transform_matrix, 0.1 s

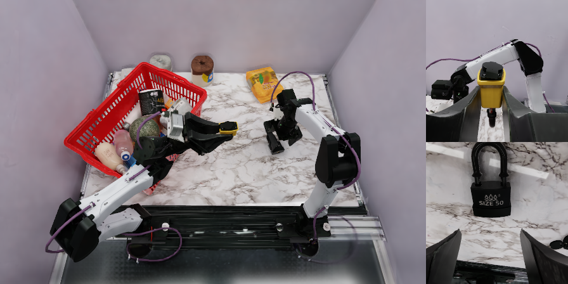R 325 -249 72, 10 3 -99, 28 -96 0, 78. L 179 10 417, 11 -87 48, -99 -12 1, 24. Camera -151 56 973, 47 -2 -88, 0 -100 2
right matrix: 0.955 0.279 0.101 0.325 0.277 -0.960 0.028 -0.249 0.105 0.002 -0.994 0.072; gripper: 0.078
left matrix: -0.045 -0.993 0.107 0.179 0.483 -0.116 -0.868 0.010 0.874 0.013 0.485 0.417; gripper: 0.024

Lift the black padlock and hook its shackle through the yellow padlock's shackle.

right matrix: 0.952 0.287 0.111 0.327 0.285 -0.958 0.029 -0.247 0.115 0.004 -0.993 0.056; gripper: 0.074
left matrix: -0.046 -0.993 0.106 0.179 0.484 -0.115 -0.867 0.010 0.874 0.011 0.486 0.417; gripper: 0.000
